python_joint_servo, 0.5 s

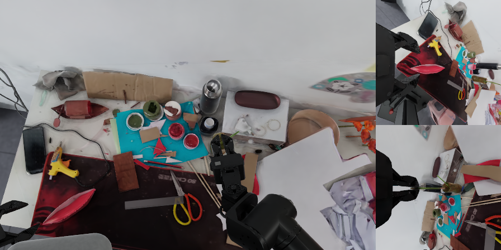R joints -22 -81 29 -138 82 -35 43, 454 -239 269, 73 17 -66, -31 95 -9, 4. L joints 75 21 38 -144 5 20 -48, 149 312 119, 43 -43 -79, -70 -71 0, 71. Camera 226 -178 1207, 26 4 -96, 15 -99 0
right.servo_j([-0.392, -1.414, 0.511, -2.408, 1.429, -0.605, 0.757])
right.gripper.move(0.004)
left.servo_j([1.308, 0.359, 0.657, -2.508, 0.089, 0.346, -0.830])
left.gripper.move(0.071)

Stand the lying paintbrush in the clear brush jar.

right.servo_j([-0.323, -1.446, 0.536, -2.310, 1.480, -0.504, 0.585])
right.gripper.move(0.000)
left.gripper.move(0.072)
